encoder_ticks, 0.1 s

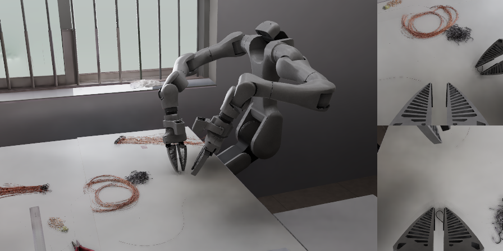R joints -12 -9 -85 -78 27 -56 50, 486 164 22, -3 36 -93, 100 6 0, 21. L joints 85 79 -6 -120 -99 71 18, 476 327 89, 43 -17 -89, -37 -93 0, 33. Camera 987 1695 809, -31 -89 -34, -94 33 0
1910,1942,1075,1165,2360,1410,2613,21,3021,2950,1982,686,920,2852,2258,33

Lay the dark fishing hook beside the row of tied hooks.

1906,1944,1076,1170,2358,1414,2610,22,3021,2950,1982,686,920,2852,2258,34
